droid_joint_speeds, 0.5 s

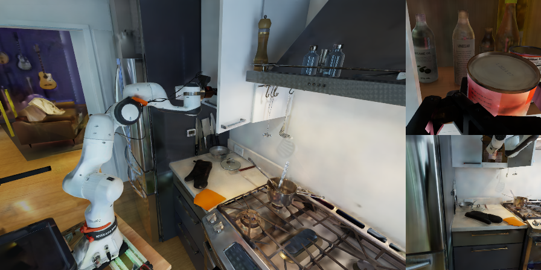R joints 26 24 -39 -75 -82 164 -82, 858 -66 658, 88 -47 -3, -47 -88 -2, 74. Camera -207 -775 867, 70 60 -38, 65 -76 0

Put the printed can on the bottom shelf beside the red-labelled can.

[-0.74, 0.53, 0.69, 0.77, 0.82, 0.25, -1.00, 0.61]
